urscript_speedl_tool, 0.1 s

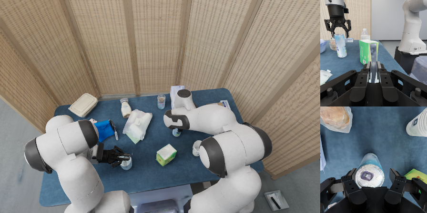R 133 1052 584, 1 100 -1, 7 -1 -100, 67. L -182 1059 374, 99 16 2, 3 -2 -100, 12. Camera 1185, 1 82 57, 100 -1 0

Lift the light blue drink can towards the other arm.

speedl(in_tool([0.000, 0.000, 0.000, -0.03, -0.01, 0.01]), a=5) # right
rq_move(177) # right
speedl(in_tool([0.000, -0.002, 0.004, 0.00, 0.00, 0.00]), a=5) # left
rq_move(111) # left
